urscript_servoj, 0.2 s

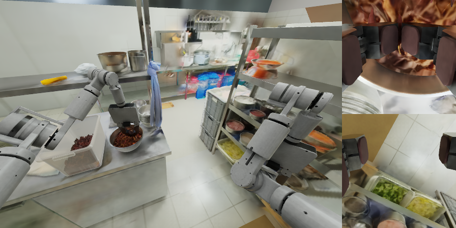R joints 153 -106 -63 -98 121 -142 -12, 360 -452 60, 1 -1 -100, 66 75 0, 101. L joints -4 78 139 42 -54 -112 -28, 669 289 62, 16 1 -99, -8 100 0, 13. Torso joints 265. Base. Camera 54 -1 683, 82 1 -58, 0 -100 -1
servoj([2.6789, -1.8588, -1.0963, -1.7124, 2.1115, -2.4702, -0.2011]) # right
rq_move(0) # right
servoj([-0.0650, 1.3683, 2.4285, 0.7383, -0.9481, -1.9472, -0.4882]) # left
rq_move(222) # left
set_torso([0.265])
set_base([0.000, 0.000, 0.0000])

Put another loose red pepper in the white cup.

servoj([-0.0843, 1.3751, 2.4286, 0.7166, -0.9480, -1.9540, -0.4796]) # left
rq_move(223) # left
set_base([0.000, 0.000, -0.0005])
